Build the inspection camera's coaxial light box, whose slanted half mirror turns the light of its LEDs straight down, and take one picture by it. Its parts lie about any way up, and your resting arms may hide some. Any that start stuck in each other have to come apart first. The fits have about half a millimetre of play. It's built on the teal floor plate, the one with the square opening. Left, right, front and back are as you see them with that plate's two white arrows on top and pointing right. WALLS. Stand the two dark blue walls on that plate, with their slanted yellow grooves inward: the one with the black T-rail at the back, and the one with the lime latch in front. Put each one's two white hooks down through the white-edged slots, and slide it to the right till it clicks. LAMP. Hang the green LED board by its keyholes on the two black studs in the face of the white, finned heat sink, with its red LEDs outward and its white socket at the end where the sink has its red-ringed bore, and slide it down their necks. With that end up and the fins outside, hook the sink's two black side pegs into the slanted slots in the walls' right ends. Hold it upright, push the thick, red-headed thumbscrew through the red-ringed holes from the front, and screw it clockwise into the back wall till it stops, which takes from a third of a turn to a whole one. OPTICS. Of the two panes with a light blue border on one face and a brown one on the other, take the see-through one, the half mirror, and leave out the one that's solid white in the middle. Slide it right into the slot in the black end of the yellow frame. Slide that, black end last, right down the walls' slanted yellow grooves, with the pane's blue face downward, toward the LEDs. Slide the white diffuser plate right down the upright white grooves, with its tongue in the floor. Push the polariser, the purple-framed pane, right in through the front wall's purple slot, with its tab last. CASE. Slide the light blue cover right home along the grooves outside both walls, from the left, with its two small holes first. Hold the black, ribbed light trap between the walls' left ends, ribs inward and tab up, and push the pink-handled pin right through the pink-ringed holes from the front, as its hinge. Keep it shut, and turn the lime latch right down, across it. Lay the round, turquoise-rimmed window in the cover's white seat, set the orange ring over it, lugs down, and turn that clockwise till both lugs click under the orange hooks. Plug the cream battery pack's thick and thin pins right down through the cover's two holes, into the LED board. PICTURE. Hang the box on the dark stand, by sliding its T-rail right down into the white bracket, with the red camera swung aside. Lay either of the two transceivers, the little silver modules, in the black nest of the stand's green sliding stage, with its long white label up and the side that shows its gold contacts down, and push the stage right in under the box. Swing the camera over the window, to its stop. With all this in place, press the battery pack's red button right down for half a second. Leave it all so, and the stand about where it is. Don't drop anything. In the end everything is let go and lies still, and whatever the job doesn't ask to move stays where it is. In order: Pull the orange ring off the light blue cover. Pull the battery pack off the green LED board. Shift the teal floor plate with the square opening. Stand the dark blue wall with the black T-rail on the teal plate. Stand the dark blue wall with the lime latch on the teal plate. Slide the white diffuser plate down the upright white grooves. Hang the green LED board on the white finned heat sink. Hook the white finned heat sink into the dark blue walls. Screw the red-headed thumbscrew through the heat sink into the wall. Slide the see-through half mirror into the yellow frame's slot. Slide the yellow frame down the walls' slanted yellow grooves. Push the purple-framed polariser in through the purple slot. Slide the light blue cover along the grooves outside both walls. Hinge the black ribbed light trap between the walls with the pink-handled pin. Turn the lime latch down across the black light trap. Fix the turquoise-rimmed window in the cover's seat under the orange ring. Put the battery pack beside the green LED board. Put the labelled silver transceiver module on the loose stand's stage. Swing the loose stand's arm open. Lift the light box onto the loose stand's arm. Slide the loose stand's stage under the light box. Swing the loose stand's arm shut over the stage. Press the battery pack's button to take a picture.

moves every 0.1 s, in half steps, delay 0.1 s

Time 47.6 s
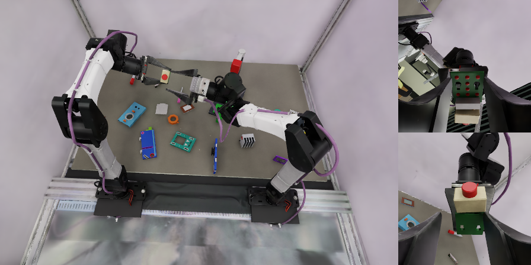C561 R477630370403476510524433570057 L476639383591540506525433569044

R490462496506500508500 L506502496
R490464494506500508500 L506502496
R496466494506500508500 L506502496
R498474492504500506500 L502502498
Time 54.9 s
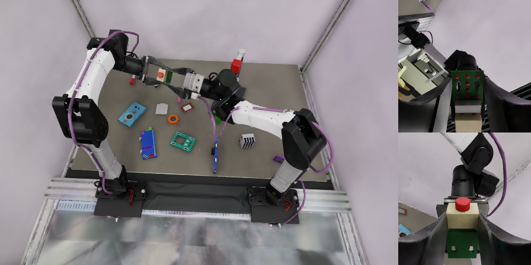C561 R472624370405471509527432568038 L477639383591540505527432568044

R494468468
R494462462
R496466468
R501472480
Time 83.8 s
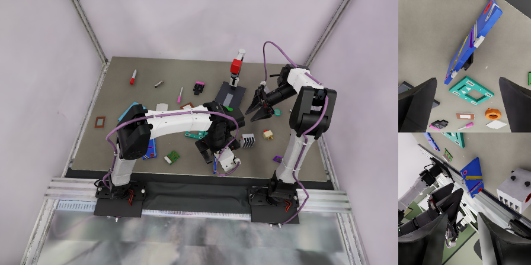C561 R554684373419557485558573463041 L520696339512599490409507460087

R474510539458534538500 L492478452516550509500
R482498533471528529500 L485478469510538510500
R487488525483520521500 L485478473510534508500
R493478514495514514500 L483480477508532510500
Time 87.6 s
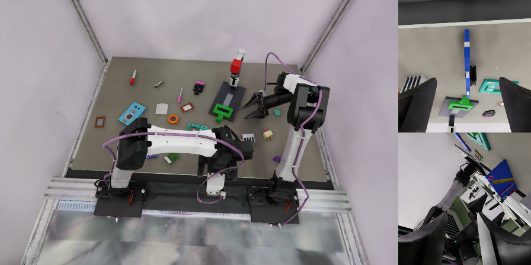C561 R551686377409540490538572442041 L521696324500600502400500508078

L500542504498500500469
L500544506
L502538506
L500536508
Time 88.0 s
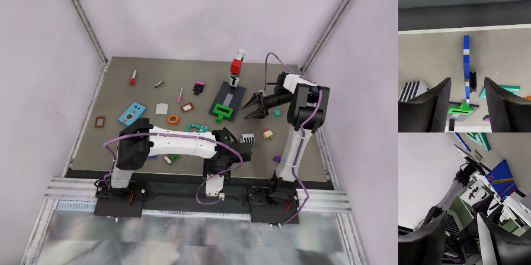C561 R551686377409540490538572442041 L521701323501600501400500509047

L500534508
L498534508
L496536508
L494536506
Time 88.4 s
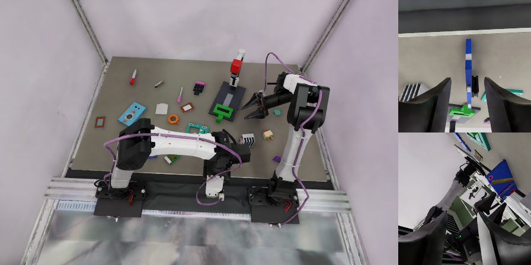C561 R551686377409540490538572442041 L522703323502600501400502509047

L494538506
L494534506498498506500
L494530506498498506500
L492526506498498506500
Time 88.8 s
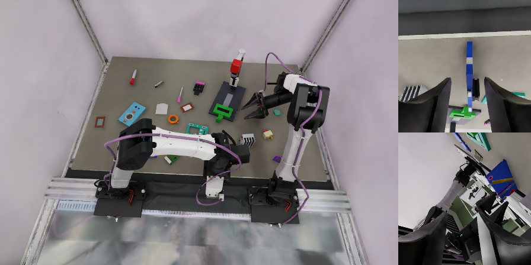C561 R551686377409540490538572442041 L522704323503600501400503509047

L490524506498498506500
L490524506498498506500
L490524506498498506500
L492520506500498506500
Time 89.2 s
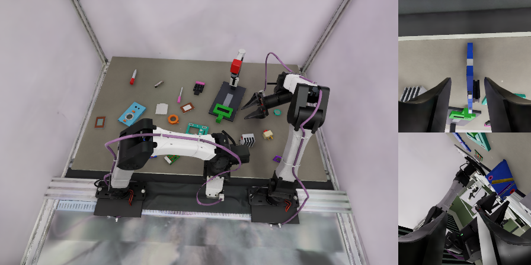C561 R551686377409540490538572442041 L521706324502600501400502508047

L494514504
L498506500
hold
hold
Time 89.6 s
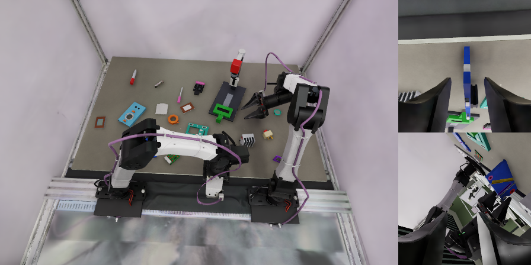C561 R551686377409540490538572442041 L521708324501600500400501508047

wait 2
L498496500
L498494500
L498494500
L498494500
L498494500
L498494500
L498494500
L498494500
L498494500
L498494500
L498494500
L500494498
L500494498
L500494500
L500494500
L502494500
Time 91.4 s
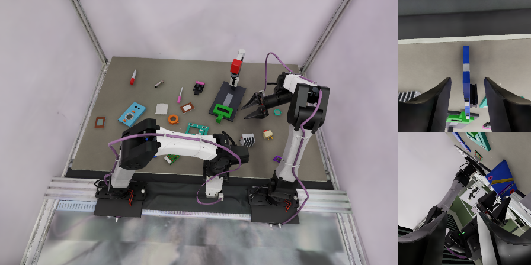C561 R551686377409540490538572442041 L521708324500600501400500508047

L502494500
L502494500
L504496502500500498460
L504496500500500498460
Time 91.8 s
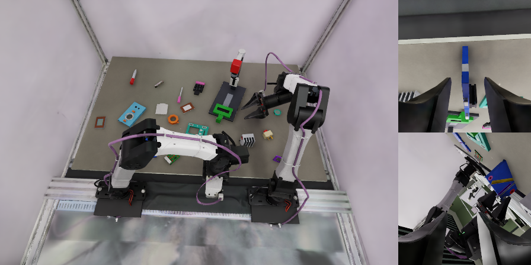C561 R551686377409540490538572442041 L520708324500600501400499508035

L504496500500500498466
L504496500500500498493
L504496500500500498493
L504496500500500498493
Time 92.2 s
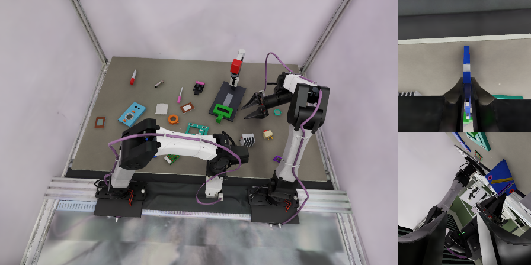C561 R551686377409540490538572442041 L521707324500600501400500508008

L504496500
L504496500
L504496500
L504496500
L502496500
L502498500
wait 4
L502480502
L504460502
L508450510504492494493
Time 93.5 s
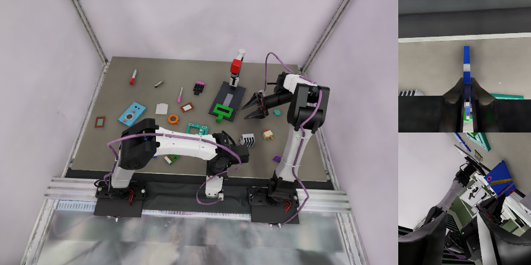C561 R551686377409540490538572442041 L521706325501600501400501508008

L509450514508486490493
L507456524513476483493
L510460534517468479493
L518460541521460473493
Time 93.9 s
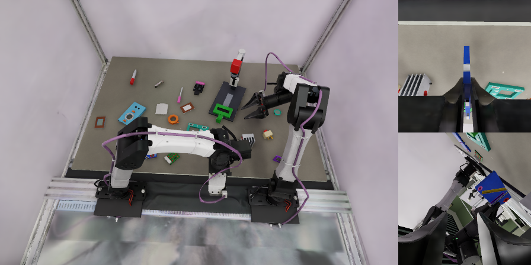C561 R551686377409540490538572442041 L523697326508600504400508502008

L524460547522456467493
L526462549522454463493
L524464549520452463493
L522462547518452461493
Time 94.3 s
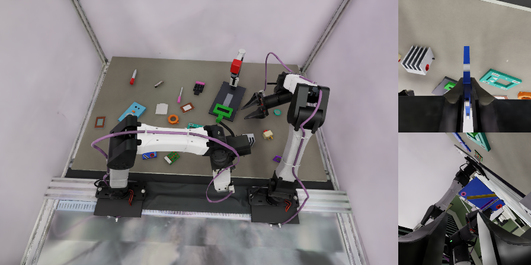C561 R551686377409540490538572442041 L526690331522596515404524486008

L524458549518452459493
L522456547516452457493
L522452549516452455493
L520452549514450453493
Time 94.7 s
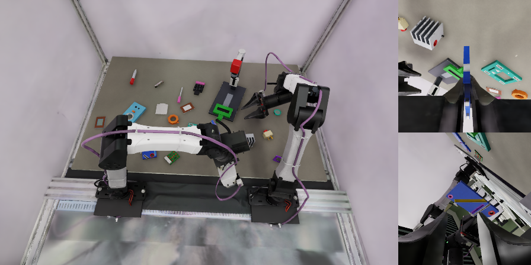C561 R551686377409540490538572442041 L529682335534590526414541471008

L520452549512450453493
L524462551510450451493
L531474553510452449493
L535492556510452449493
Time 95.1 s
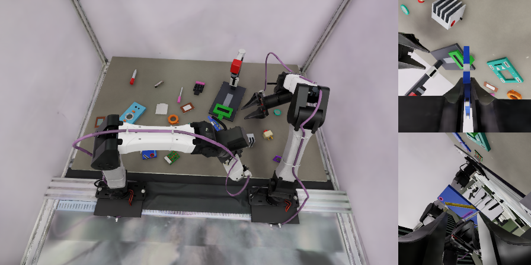C561 R551686377409540490538572442041 L531676339545582536430557458008

L541502558508452448493
L543502560507452444493
L545502560507452442493
L543506558505452442493
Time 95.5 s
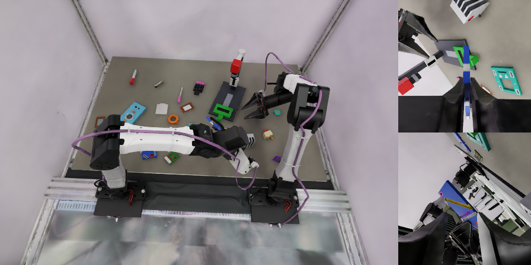C561 R551686377409540490538572442041 L534676344553572546451570448008

L541506556505454442493
L537510556503454440493
L533516555503456442493
L527520555501456442493
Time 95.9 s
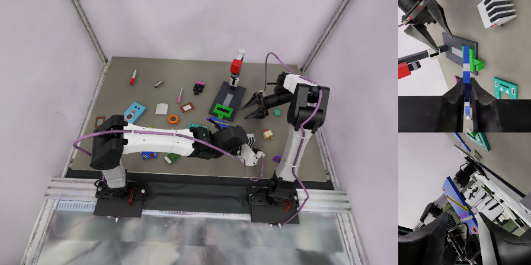C561 R551686377409540490538572442041 L538675349559558556478578442008

L525518553499456442493
L520516551499458440493
L516512551499458438493
R486502495 L510512544499464446493
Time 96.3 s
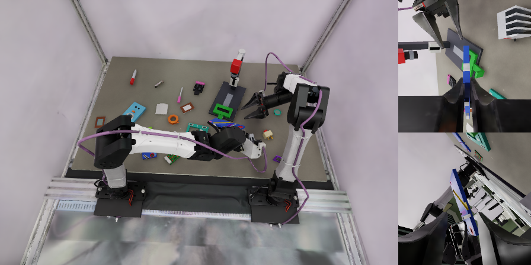C561 R551686377409540490538572442041 L540676354562545564504580440008

R476504491 L508510538500470454493
R469504487 L506510532500476464493
R468496492 L503510528501478470493
R470486497508500502500 L501516526501480476493
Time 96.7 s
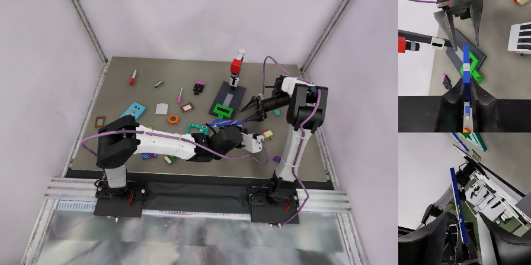C561 R549690375409540488539569438041 L540675356563536569522577440008

R474480501510502502500 L499522524499482480493
R476480503510502504500 L499526524499484484493
R476480501508502504500 L497528522499484484493
R474478501508502504500 L497528522499486484493
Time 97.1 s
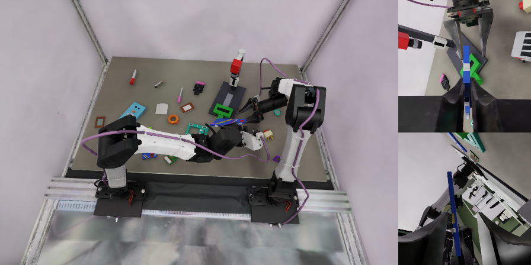C561 R546691374410541488540569439041 L540674357562532571529575441008

R480478503508502504500 L497528520501486488493
R484476505508502504500 L499528520502488490493
R490474506510502504500 L499526520502488492493
R490474506508502506500 L499526518500490492493
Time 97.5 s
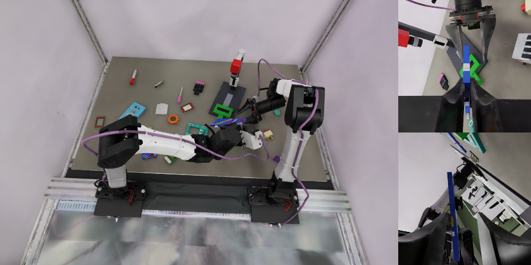C561 R545691373410542488540569440041 L540675358562531572532574441008

R490474504508502506500 L499524516500490494493
R490474504508502506500 L498512510502494494493
R492476504508502504500 L502494506502496492493
R494484504 L504484502502500492493
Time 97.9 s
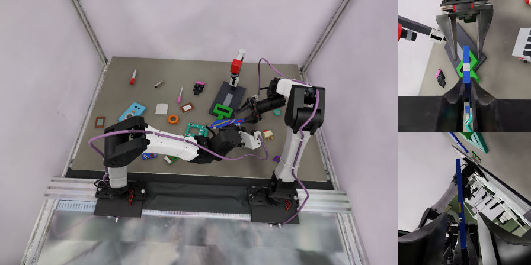C561 R544688374409541490539571441041 L539680359559531575534574442008

R498494502 L506486500502500494493
L504490500
R500506500 L502494498
R500506500 L500496498
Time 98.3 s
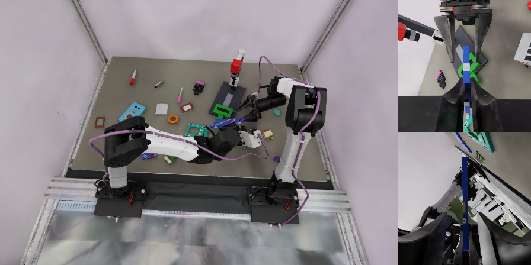C561 R543687374409540491538572442041 L540678360559529575537573443008

R500504500
R500504500
R500504500
R500504498
R500504498
R500504500
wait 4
R492504492
R481506485500498502500
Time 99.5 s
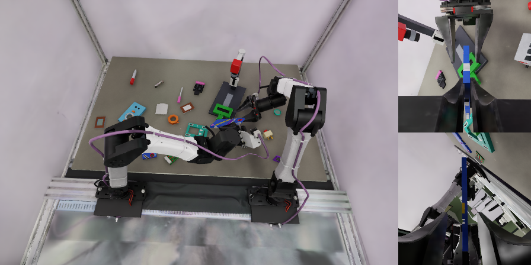C561 R543687374409540491538572442041 L540678360559529575537574443008

R473506479502498502500
R471500479506498502500 L502496500
R477490489510500504500 L502496500
R482482495512502503500 L502496500
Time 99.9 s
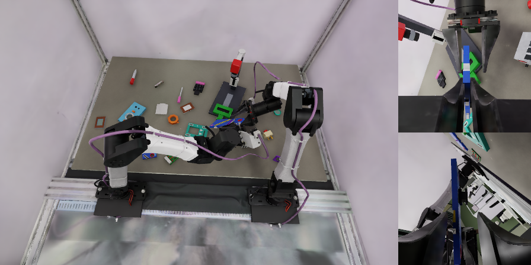C561 R539691370409540487539570441041 L540679360559530575536574443008

R486480499512502503500 L502494500
R486482497510502502500 L502494500
R484484497508502502500 L502494500
R482484497508502502500 L502494500
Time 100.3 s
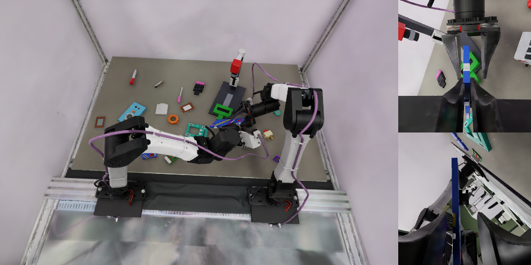C561 R536691369409540488539571442041 L540679360559530575536574443008

R486484499508502502500 L502494500
R492484500508502502500 L502494500
R496484504506502502500 L502494500
R498484504506502502500 L502496500
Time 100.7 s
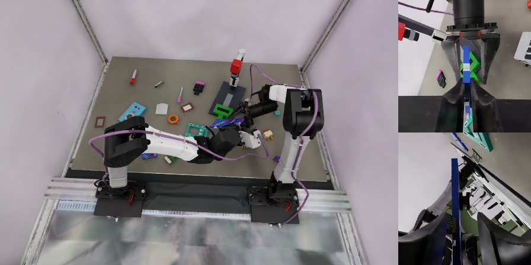C561 R535691368409540488539571442041 L540679360559530575536574443008

R500484502506502502500 L502496500
R500484502508502504500 L502496500
R500484502506500504500 L502496500
R500488502
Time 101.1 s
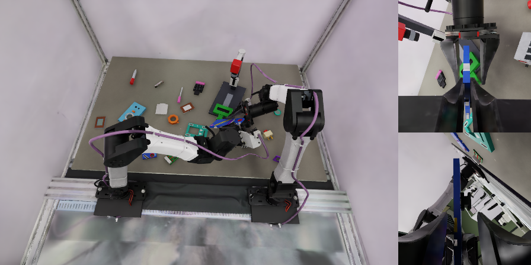C561 R535689368409540490538573443041 L540678360559529575536574443008

R500494502
hold
hold
hold
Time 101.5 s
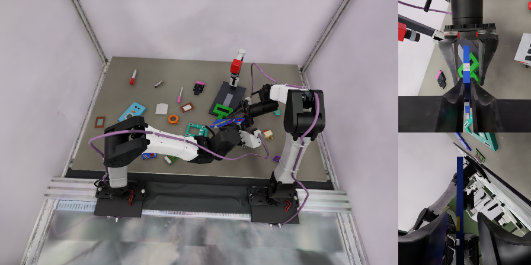C561 R535689368409539490538573443041 L540678360559529575536574443008

R502498502500500500460
R502500502502500500460
R502500502502500500473
R502502500502500498494
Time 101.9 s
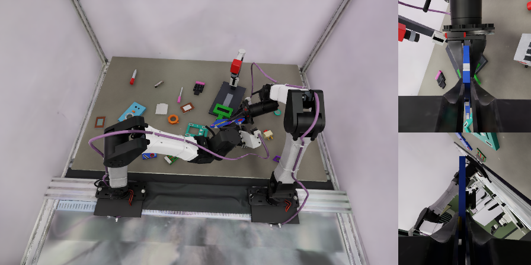C561 R535688368408538490537573443008 L540678360559529575536573443008

R502502502502500498493
R502502502502500498493
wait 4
L500500500500500500514
L500500500500500500514
L500500500500500500513
hold
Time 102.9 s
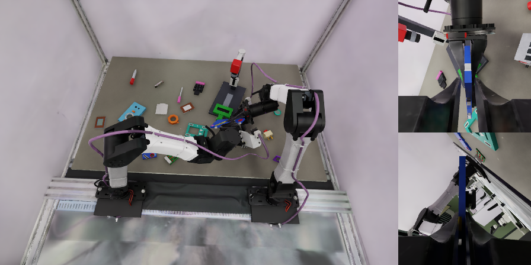C561 R535689368409539490538573444008 L540678360559529575536574443021

hold
L500504500
L500504500
L496498490
L493494482
L491490476
L489494480
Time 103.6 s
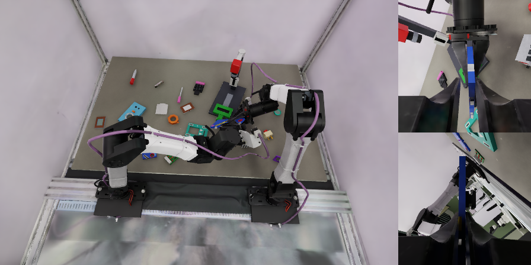C561 R535689369409540490538574444008 L540676359560528575536574443021

L487498479
L485502481
L483504481
L481504479
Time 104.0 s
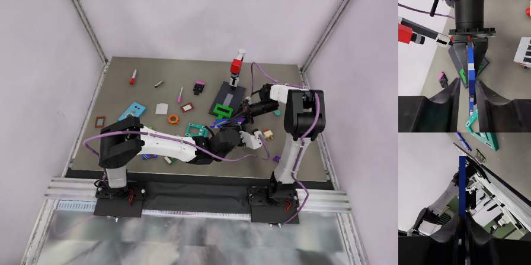C561 R535688369409539490538574444008 L540674357561527575537574443021

L481504477
L481510483
L481514489498496504500
L484520493498496504500
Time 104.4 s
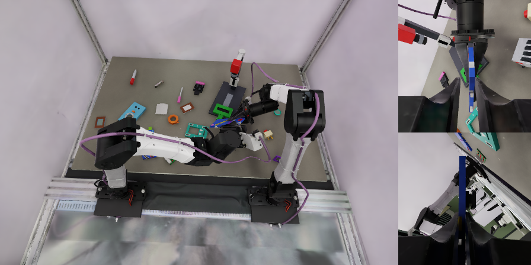C561 R535688369408539490537574444008 L540671355561526575538573443021

L486526493496496506500
L486530493496498508500
L488530493496498506500
L488530493496500508500
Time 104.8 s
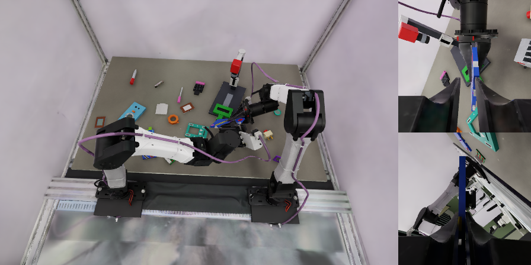C561 R535688369409539490538574444008 L539671355560526575538573444021

L492522494498500506500
L496512496
L498504498
hold
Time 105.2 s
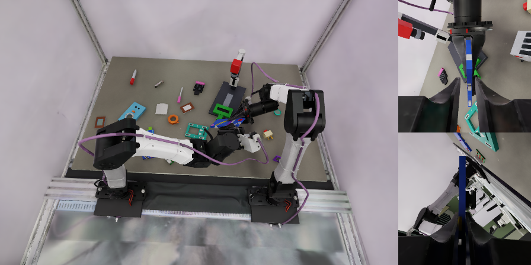C561 R535688369409539490538574444008 L538674354559529575536574443021

hold
hold
hold
hold
L483490479500500500479
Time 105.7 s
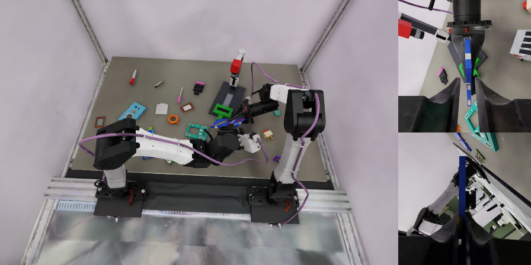C561 R535688369409539490538574444008 L537674354559529575536574443021

L466482456500500500479
L449474434500500500487
L462472452
L453494482501500514500
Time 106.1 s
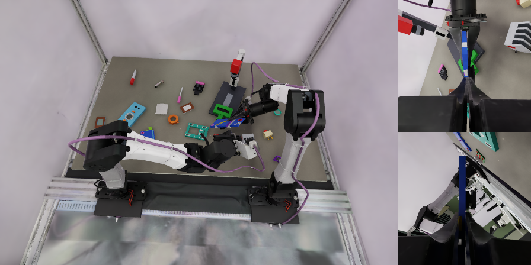C561 R535688369409539490538574444008 L532671345561528574535574442000

L442524511502500532500
L431556531500504550500
L430566545501508558500
R498500492512494499493 L432566551499512560500
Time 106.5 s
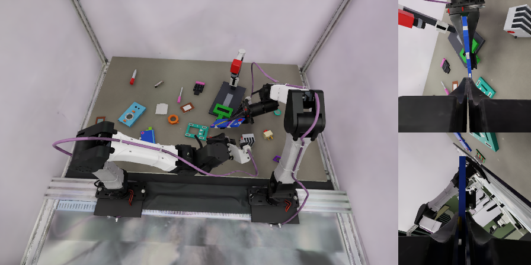C561 R535688369409539490538574444008 L524674346557536574525578442000

R495498486528488497493 L436568549497516560500
R493496482540484496493 L434570537493520562500
R491494480550480496493 L431570533489522561500
R489492478556478495493 L427570527485524561500
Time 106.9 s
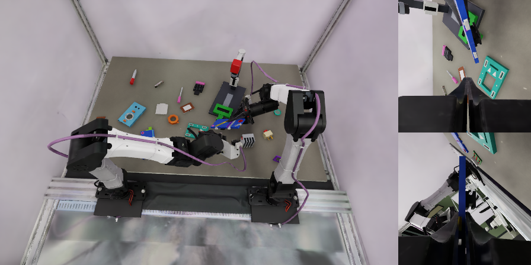C561 R535688368410542491541580456008 L515682354549551570502580440000

R489494480556478495493 L423570524483524559500
R491500482556478495493 L419572516479526557500
R491500484556478493493 L414572510477528557500
R494504490542484496493 L438556503480524543500
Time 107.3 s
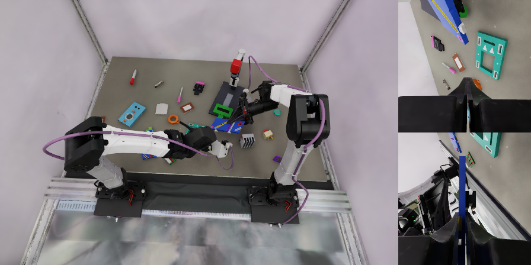C561 R534686365411545493546587481008 L503690358539568562479573434000

R494502492542484496493 L444562505478522539500
R494504492542484496493 L450570508476522537500
R494504492536484496493 L456568508480518533500
R494502492538484496493 L475580519483516527500
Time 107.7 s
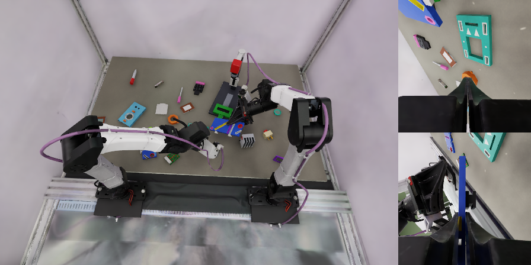C561 R533686364412548495548588498008 L495696360532577555466563431000

R494500496538486496493 L499594524487514519500
R494502496540486496493 L514608535489512515500
R492500496544482496493 L515584531492508508500
R492498500550480496493 L517548521496508502500
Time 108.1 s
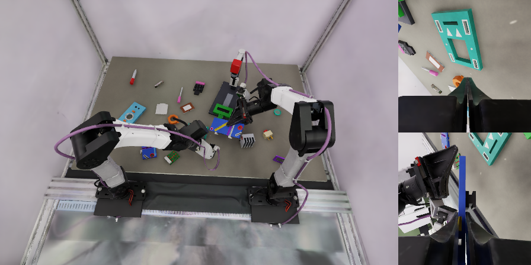C561 R533686363413550497549586515008 L494709363526583549458556428000

R492500502554478495493 L517518513498508498500
R492500502558478493493 L514510509500506498500
R492500504560478493493 L508512508498506500500
R492498508560478493493 L506514506
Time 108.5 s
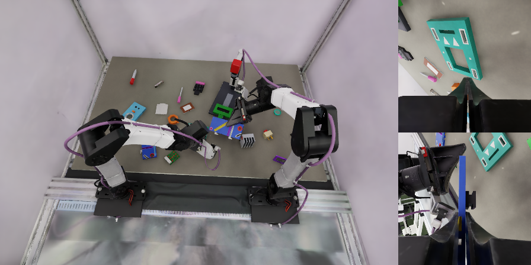C561 R532685363415552500548579538008 L496709364529582550458557430000

R493498512560478495493 L502514504
R493500516560478495493 L500514504
R491500516560478493493 L500510502
R491498518562478493493 L500504500
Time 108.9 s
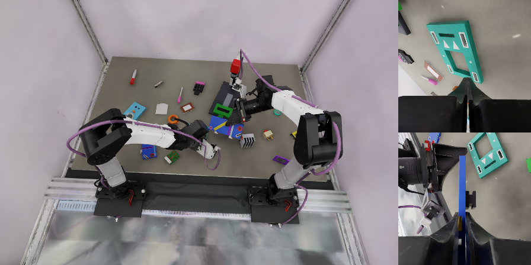C561 R531684363416554504545566561008 L496711364529583548456556430000

R489494521562478493493
R491492522564480493493
R489490525564480493493
R489490527564480493493
